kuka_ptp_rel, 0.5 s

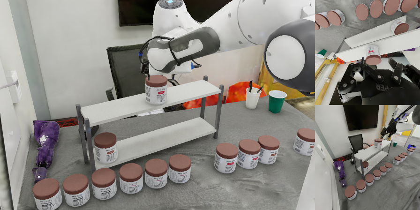R joints 34 4 -20 -110 -16 141 33, 677 135 424, 48 -8 -87, 18 98 1, 88. Camera -259 433 843, 84 -26 -48, -29 -96 0

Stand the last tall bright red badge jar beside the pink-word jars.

PTP_REL {A1 -0.75, A2 2.91, A3 0.04, A4 3.14, A5 1.92, A6 -0.13, A7 -1.58}
